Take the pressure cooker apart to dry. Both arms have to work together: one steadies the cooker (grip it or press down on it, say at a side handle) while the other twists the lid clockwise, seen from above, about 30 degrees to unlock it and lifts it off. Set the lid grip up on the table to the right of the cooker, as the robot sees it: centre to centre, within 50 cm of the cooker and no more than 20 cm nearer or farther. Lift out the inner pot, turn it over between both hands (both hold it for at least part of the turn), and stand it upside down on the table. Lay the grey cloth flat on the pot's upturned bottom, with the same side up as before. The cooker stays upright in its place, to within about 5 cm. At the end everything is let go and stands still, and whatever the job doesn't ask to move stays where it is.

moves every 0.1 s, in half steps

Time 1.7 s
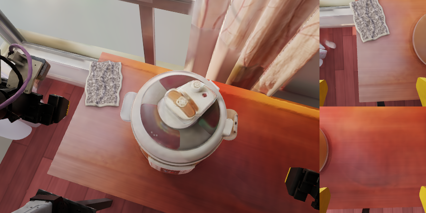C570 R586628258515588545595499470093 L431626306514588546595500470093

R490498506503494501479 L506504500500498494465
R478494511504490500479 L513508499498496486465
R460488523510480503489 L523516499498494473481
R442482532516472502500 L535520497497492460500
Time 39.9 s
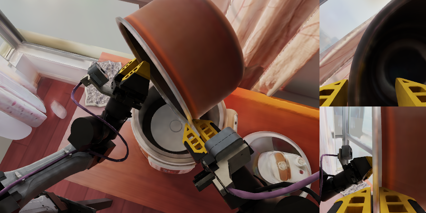C570 R512588279445505583582484555004 L491605321547449572525430433047

R500490500 L475508482488492496500
R500488500 L453518469475490497480
R502486499506502500497 L436524454462488496480
R507490501512504493497 L428530460455488495488
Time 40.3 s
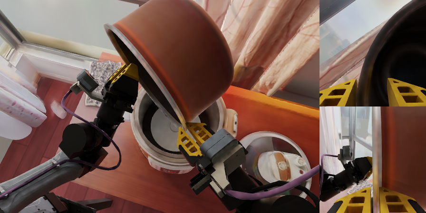C570 R508589277439505579578486561004 L483607319540457581530423444028

R519494505516510487497 L432534469452492493500
R536504514526518474497 L432548491448492493500
R548514517533522463497 L428564508443490493500
R552518518540524454497 L421574519441488493500
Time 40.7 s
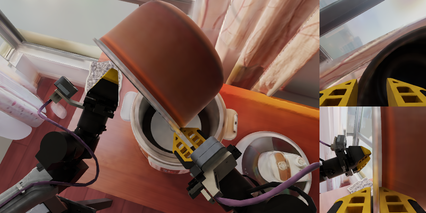C570 R509595277438509578575477562004 L472606315535468588526413458027

R552506511543522452497 L417588529436484498500
R535468490556508456497 L426616541424484505500
R525432477570498459497 L433632542419486507500
R520410470577492460497 L434638535417490508500
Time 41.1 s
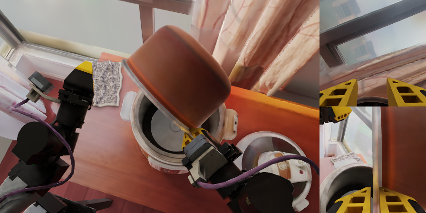C570 R515612281447525581569457558004 L458609320524486596524405480027

R519398467582490463497 L436640528418490505500
R516386465585488464497 L439644520418492505500
R509384464586484463497 L443646514419492502500
R507384463586482463497 L450652509418490501500
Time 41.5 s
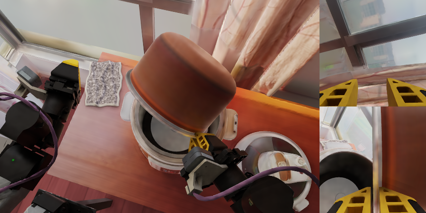C570 R518617280450526582555436553004 L448617325518510598523403505027

R505390464585482464497 L454660510418490499500
R505396464584482462497 L463670504418488499500
R500388468574484475497 L472644494434490501500
R500388468574484475497 L476638488437490499500
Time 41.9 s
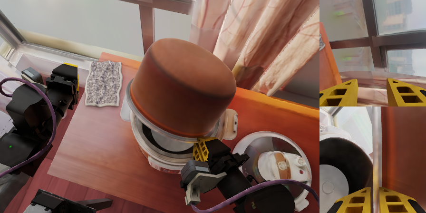C570 R520620279449525583537420547004 L443631329515534593521407530027

R500394468575482472497 L478634487439488499500
R503406464575480468497 L475644491436484498500
R502418462574478464497 L480654487435484498500
R500424463573478462497 L482656481436484498500
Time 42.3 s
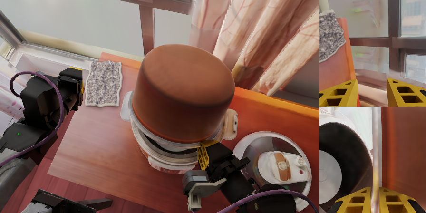C570 R523626278449525582519410539004 L442645331512550586518414548027

R496430463572476460497 L483650479439484499500
R494434464572474458497 L482648477439482499500
R492416469566476471497 L482648473439482499500
R488398475559480485497 L482646471440482501500
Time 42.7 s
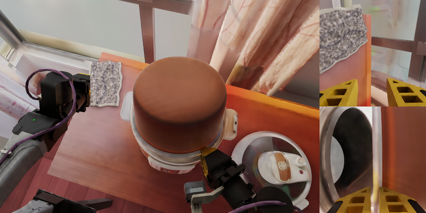C570 R525633275448529581497405532004 L443660333509565575514424564027

R485384480555484497497 L480636467442482500500
R483380479551486503497 L479622465446482500500
R483382479548486507497 L479608463451484502500
R485384480546486507497 L477586460458486504500
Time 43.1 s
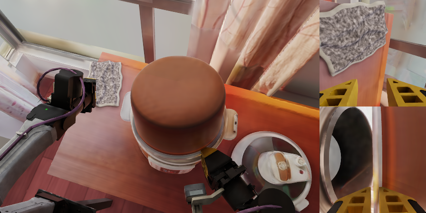C570 R525631274447526581493404526004 L444672335508574566510433574027

R487390484542488509497 L476580458460486503500
R487408490537490507497 L476576456461488505500
R493428499528494506497 L476580456461488505500
R497448503519498503497 L475580454459488506500
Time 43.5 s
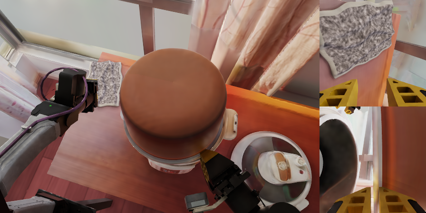C570 R522622272441514580495401513004 L444676335508577563508436577027

R502464506512502502497 L475576454461488505500
R505480507507504501497 L475572454461488505500
R505496507 L474572452461488505500
R505508507 L474572450462490507500
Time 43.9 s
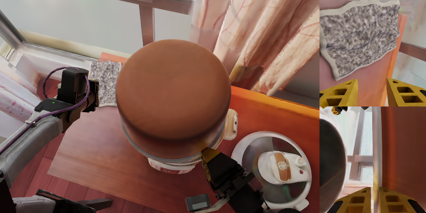C570 R522616272441507580496400506004 L444679336508579561506439579027

R505512507494504500497 L475568448464490506500
R504514505494504500497 L474562446464490508500
R504514505494504500497 L474558446466490507500
R504514505494504500497 L474558446466492507500
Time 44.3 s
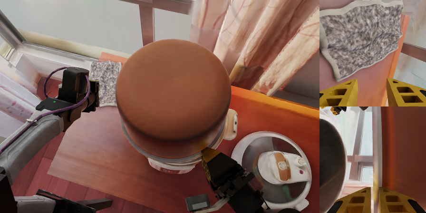C570 R522616272441507580496400506004 L444680336508580560506440580027

R504512505494504500497 L474558446466492507500
R504512505494502500497 L474558446466492507500
R503512503 L475554450469492508500
R501512502 L479544454473494507500
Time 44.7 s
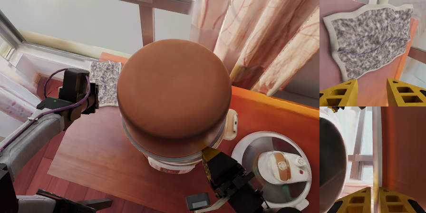C570 R522617273441508581495400507004 L443683334506583555504445583027

R501508502 L484532459479496506500
R500506500 L487524467483498507500
R500504500 L490518474487500505500
L491514482491500506500
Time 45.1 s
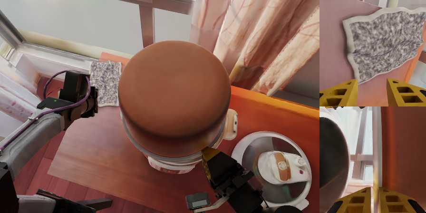C570 R523618273442510581495400509004 L441686331504587549504451587027

L494508490
L496506495
L497504497
L497502499
